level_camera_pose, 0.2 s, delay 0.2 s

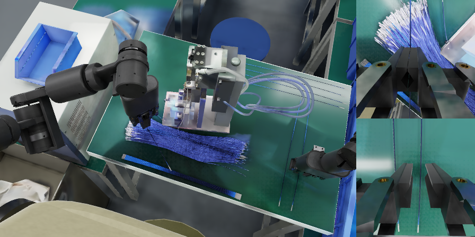R 355 900 253, 7 98 20, 95 -1 -31, 16. L -99 869 389, -2 100 -1, 86 3 50, 1. Camera 938, 0 91 42, 100 0 0
R589725313507598520595499469016 L475717347498600499586503550001

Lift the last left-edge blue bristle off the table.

R589726313508598519595499468018 L481715338499600500575501567000
